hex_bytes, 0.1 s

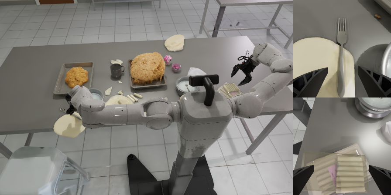R 642 953 1017, -43 90 -11, -25 0 97, 89. L -495 1047 818, -44 86 24, 49 0 87, 60. Camera 1125, 0 75 67, 100 0 0

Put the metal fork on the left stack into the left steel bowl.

80080080080080080000080280082C7FF8088017B1
